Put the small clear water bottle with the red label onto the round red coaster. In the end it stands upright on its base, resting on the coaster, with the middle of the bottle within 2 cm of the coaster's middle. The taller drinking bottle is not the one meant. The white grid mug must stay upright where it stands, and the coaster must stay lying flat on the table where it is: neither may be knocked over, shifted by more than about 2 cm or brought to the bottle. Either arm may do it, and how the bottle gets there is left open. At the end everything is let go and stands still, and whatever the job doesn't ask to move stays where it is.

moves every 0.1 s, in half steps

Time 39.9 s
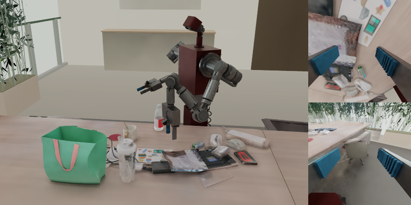C520 R471681803412534468466500594075e601649845 L524685615503600500465501594074e565654614

L499500504502504501500e499500502
R501502496 L488498515505512504500e494500504
R503502497 L479496533509524505500e490500509
L471494549512534509500e486500514
L466492564515544512500e485502518
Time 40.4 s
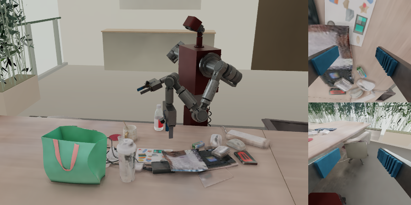C520 R471681804412534468466500594075e601649845 L521685622501600506482495598074e564655615

L464490576518554515500e484502522
L461484588521560518500e480502525
L462478597522564523500e480500527
L467472603521568525500e479500529
L472468605520570527500e479498529
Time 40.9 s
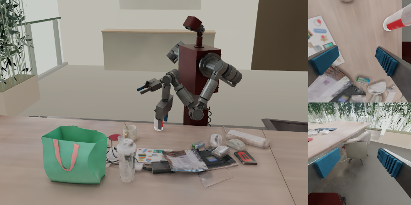C520 R471681804412534468466500594075e601649845 L512680648493595529549478585074e559655623

L476462606521568529500e479498529
L482458606523566532500e481498529
L489456600521562531500e481498529
L492456591519558530500e482496527
L497456584517552530500e482494525
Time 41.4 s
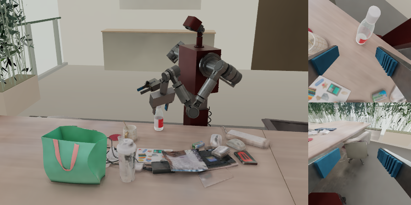C520 R471681804412534468466500594075e601649845 L509670675491585552592487537074e554655629

L500460570515542524500e485496522
L501466556511534521500e488496517
L502472541509524516500e491496512
L500482523505512508500e495498509
L497492508e496498505
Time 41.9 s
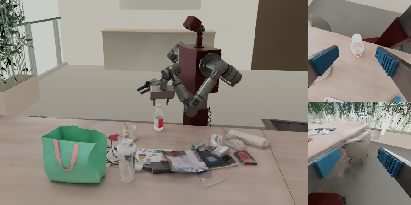C520 R471681804412534468466500594075e601649845 L510664686493579560599499513074e552654633

L497496501
L496498501
L496498501
L496496499
L496496499
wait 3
L497506509
L495512519
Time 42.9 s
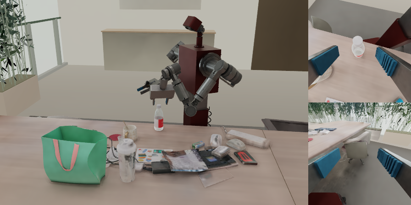C520 R471681804412534468466500594075e601649845 L509663687492579561599500513074e552654634

L493512525
L496508516
L497512514502502501491
L498518518502502501491e508508495
L497520520e508508495
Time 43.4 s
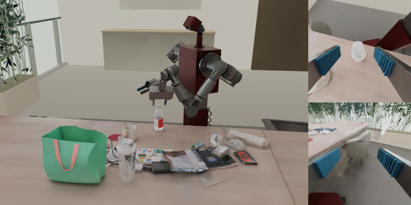C520 R471681804412534468466500594075e601649845 L508666692492578562599501512068e552656635

L498514512
L498514512500500500488
L498520516500500500489
L499524519500500500495
L498514510
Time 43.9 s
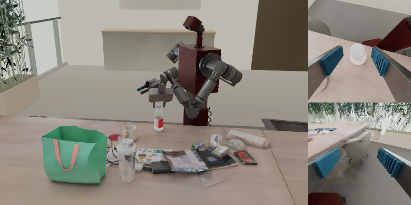C520 R471681804412534468466500594075e601649845 L508672696492579561599500512057e554658637

L500508506500500500495e503500491
L499510508e504500489
L499508504500500500460
L500502500500500500460
L501500498500500500469
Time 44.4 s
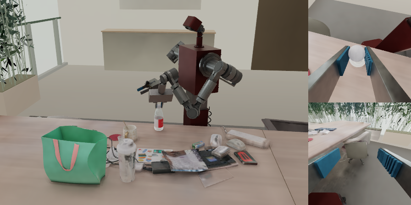C520 R471681804412534468466500594075e601649845 L508673698492578562599501512028e555658636

L500500500500500500474
L500500500500500500474
L500500500500500500474
L496480499
L494460498
L473442486498490499490
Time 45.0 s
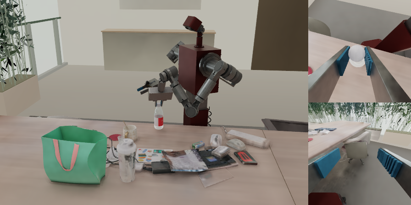C520 R471681804412534468466500594075e601649845 L506668696492579561599499514028e552655635

L453432478500480500490
L439430474499472502490
L436434472499466502490e468450482
L434438472499462502490e473452482
L436444470500462500490
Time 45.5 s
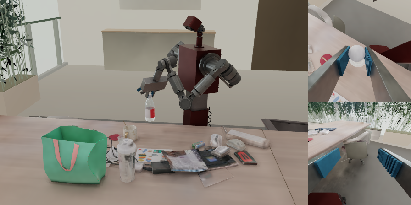C520 R471681804412534468466500594075e601649845 L491651689474579556591499542028e543643633

L434444470500464500490
L431442468499466502490
L439448474499474502490
L448456479500482500490
L472476488500490500490e492470486
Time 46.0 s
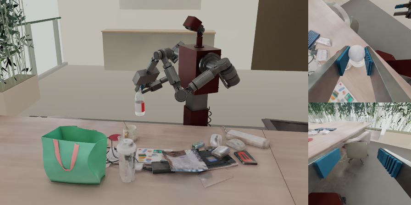C520 R471681804412534468466500594075e601649845 L475639683462579548578500563028e538631633

L492492497e501490485
hold
hold
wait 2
L490500498502496501490e500500500
L460502492503482497490e496490505
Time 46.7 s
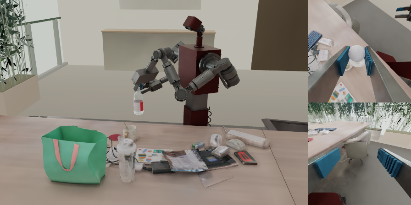C520 R471681804412534468466500594075e601649845 L474638683461579548577500564028e538630632

L424504481502464494490e489478513
L398504469501452496490e485470518
L391506456501446498490e484466520
L392506446497446501490e484464520
L405504444494452504490e486466520
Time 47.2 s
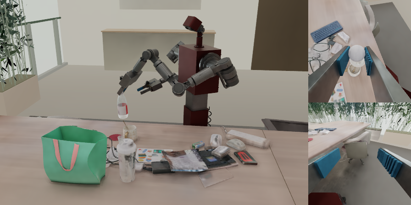C520 R471681804412534468466500594075e601649845 L446641671445580525538497593028e534622636

L429498451494464504490e489472517
L459498468495480502490e494482511
L485498488497492501490e499494504
hold
hold
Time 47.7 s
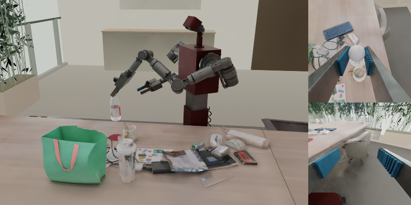C520 R471681804412534468466500594075e601649845 L439641666442580515525500597028e532619638

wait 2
L498512499
L498524499
L500528500499500502490
L501524498
L501524498
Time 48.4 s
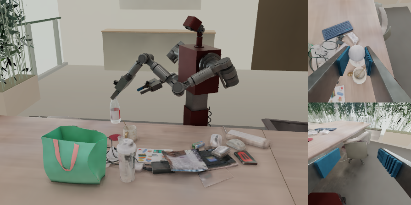C520 R471681804412534468466500594075e601649845 L439646666441579515525500597028e533623638

L500526500e506512483
L500528500e507512481
L501522498
L500524500
L500528500
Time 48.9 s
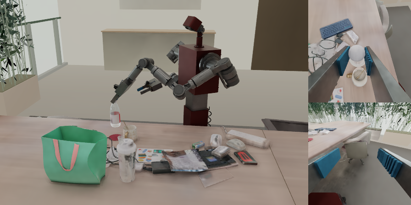C520 R471681804412534468466500594075e601649845 L439653666441579515525500597028e535626636

L500530500
L500522500
L500522500
L500526500
L500530500e507512486
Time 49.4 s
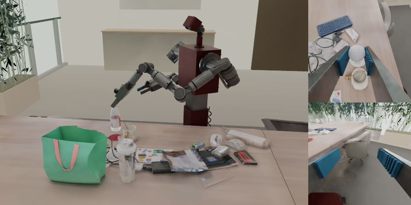C520 R471681804412534468466500594075e601649845 L439659666440579515525501597028e536630635

L500524500e506506483
L501522498
L500526500
L500530500
L500524500
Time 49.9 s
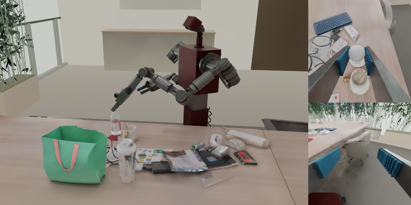C520 R471681804412534468466500594075e601649845 L439666666441579515525500597028e538633633

L500522500
L500526500
L502530501
L502524501e506506489
L500514500e504500489
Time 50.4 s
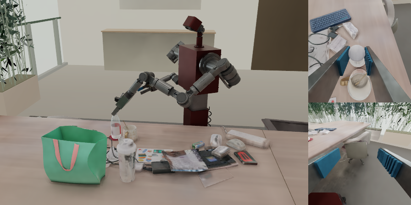C520 R471681804412534468466500594075e601649845 L439672666440579515525501597028e539636633

L501510498
L500506500500500500526
L500502500500500500526
L500502500500500500516
hold
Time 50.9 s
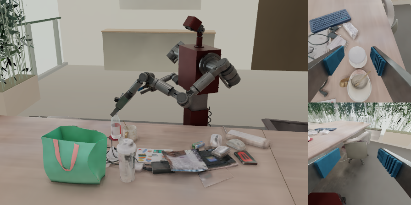C520 R471681804412534468466500594075e601649845 L438672666440578515525500597053e540636632

hold
hold
L512478496500500500522
L524458494500500500522
L532440493500500500507
L538428490
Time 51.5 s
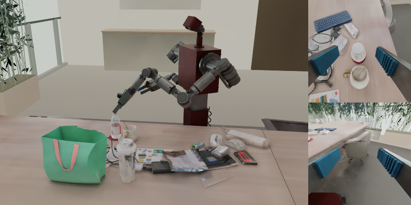C520 R471681804412534468466500594075e601649845 L444664665440579515525501597074e540634629

L536430490
L531438490
L517466494
L503490499
hold
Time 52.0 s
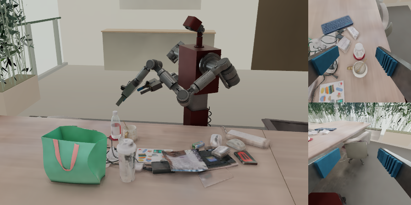C520 R471681804412534468466500594075e601649845 L449653663440579515525501597074e539631626

hold
hold
hold
hold
hold
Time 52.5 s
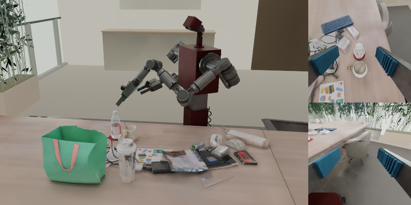C520 R471681804412534468466500594075e601649845 L449653663440579515525501597074e539631626

hold
hold
hold
hold
hold
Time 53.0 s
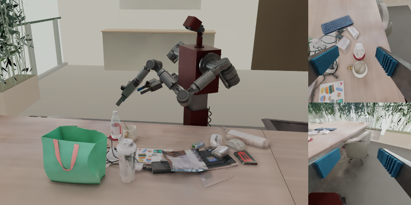C520 R471681804412534468466500594075e601649845 L449653663440579515525501597074e539631626

hold
hold
hold
hold
hold
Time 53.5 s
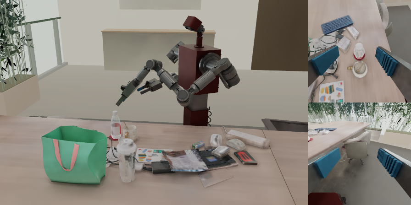C520 R471681804412534468466500594075e601649845 L449653663440579515525501597074e539631626

done
